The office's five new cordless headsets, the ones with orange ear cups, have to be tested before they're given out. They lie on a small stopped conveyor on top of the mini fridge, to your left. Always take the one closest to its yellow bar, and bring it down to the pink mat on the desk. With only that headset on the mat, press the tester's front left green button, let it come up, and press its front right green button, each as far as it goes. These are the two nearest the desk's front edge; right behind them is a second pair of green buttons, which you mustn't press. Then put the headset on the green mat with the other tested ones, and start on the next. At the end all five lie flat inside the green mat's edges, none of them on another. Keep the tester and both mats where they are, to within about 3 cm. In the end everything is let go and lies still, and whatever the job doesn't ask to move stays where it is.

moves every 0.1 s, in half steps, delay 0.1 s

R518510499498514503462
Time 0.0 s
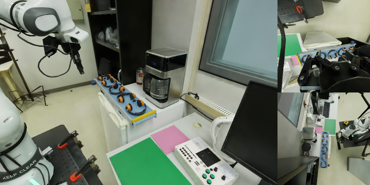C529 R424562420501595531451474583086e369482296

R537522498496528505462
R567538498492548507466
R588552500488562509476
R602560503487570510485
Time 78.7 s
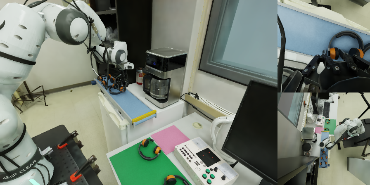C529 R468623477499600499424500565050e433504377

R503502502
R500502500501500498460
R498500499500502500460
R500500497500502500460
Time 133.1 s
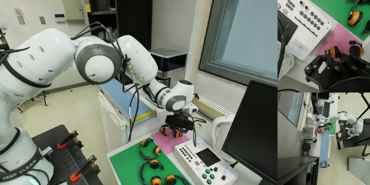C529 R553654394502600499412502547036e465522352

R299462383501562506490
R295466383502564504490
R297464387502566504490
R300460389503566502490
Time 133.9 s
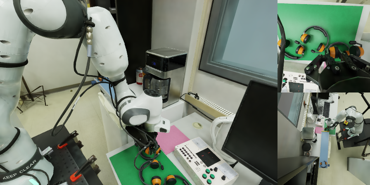C529 R504653362500600499453501588036e448494344

R339490414503546500490
R376502435501532498490
R407510454503522500490
R441502475502516501490
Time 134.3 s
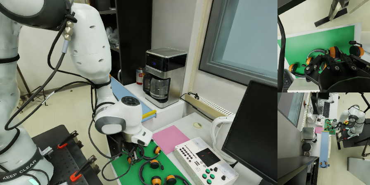C529 R488656352500600499464501593036e445490342

R466494489503512500490
R481490495503510500490
R483488499503510500490
R481490498502510501490
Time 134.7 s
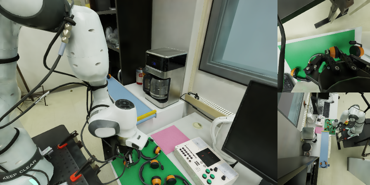C529 R487656352500600499465501594036e445490341

R482490497502510501490
R484490498502508501490
R488488499
R494488498
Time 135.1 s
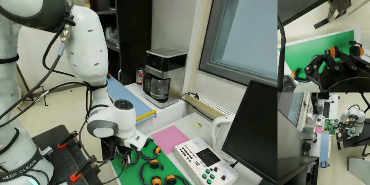C529 R485656351500600500469500595036e445490340

R497490498
R498492499
hold
hold
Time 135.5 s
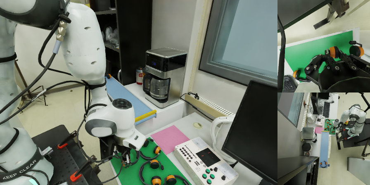C529 R485655351500600500470500595036e443489340

hold
R499504502
R499504502
R499504502
R500504500
R500504500
R500504500
hold
R502504501
R502504501
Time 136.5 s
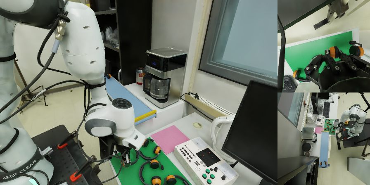C529 R484655351500600500469500595036e444489340

R503504502
R504504501
R502520501
R500538500500502500490
R498556499
R501570498
R504568498
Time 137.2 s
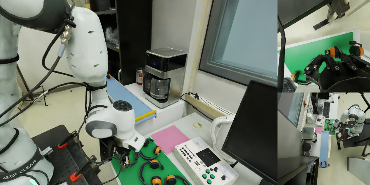C529 R483659351498600500469500595036e447492341

R507562498
R510544500
R512526501
R512512501
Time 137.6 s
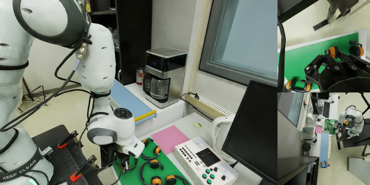C529 R483667351498600499470500595036e453498342

R510502500
R508500499
R506500499
R501500498500500497515
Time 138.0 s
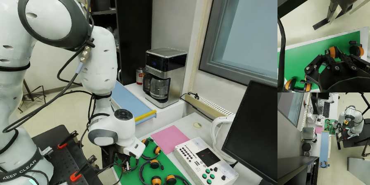C529 R484667351500600500471500596036e454499342

R498498499498500499515
R496492499500500500515
R496484499500500500509
R494454498
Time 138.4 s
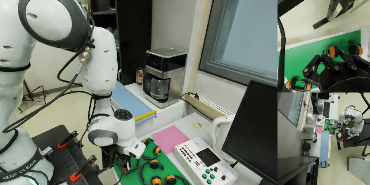C529 R485667351500600500471500596050e453498341

R494422498
R495370504499502502500
R492326507499506504500
R496286525498516506500
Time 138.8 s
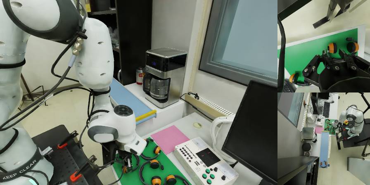C529 R488654352501600500472500596050e441489339

R497262543501524506500
R488256569502530507500
R477262579502532507500
R453308610501534508500
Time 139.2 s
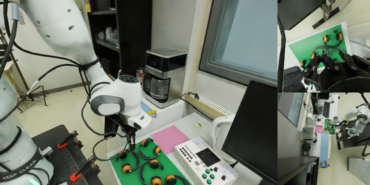C529 R491625361499600502485498599050e419477333

R435350640498534509500
R413412668497534508500
R400458686495534509500
R394488693497536510500
